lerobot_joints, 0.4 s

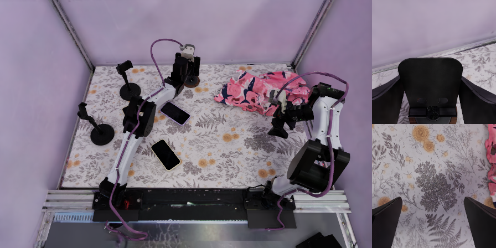R joints -25 84 75 -82 -45 -92, 259 -318 185, 28 65 -70, 92 -38 1, 86. L joints -26 150 122 18 -8 -4, 658 -1 116, 94 -31 -17, -31 -95 1, 68. Camera -185 -8 955, 50 3 -87, 1 -100 -3
{"right_j1.pos": -24.6, "right_j2.pos": 84.4, "right_j3.pos": 74.9, "right_j4.pos": -82.3, "right_j5.pos": -45.1, "right_j6.pos": -92.4, "right_grip.pos": 100, "left_j1.pos": -26.3, "left_j2.pos": 150.0, "left_j3.pos": 121.8, "left_j4.pos": 17.7, "left_j5.pos": -8.2, "left_j6.pos": -3.8, "left_grip.pos": 79}

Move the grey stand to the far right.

{"right_j1.pos": -24.6, "right_j2.pos": 84.4, "right_j3.pos": 74.9, "right_j4.pos": -82.3, "right_j5.pos": -45.1, "right_j6.pos": -92.4, "right_grip.pos": 100, "left_j1.pos": -25.9, "left_j2.pos": 149.9, "left_j3.pos": 121.4, "left_j4.pos": 17.5, "left_j5.pos": -8.6, "left_j6.pos": -3.4, "left_grip.pos": 31}
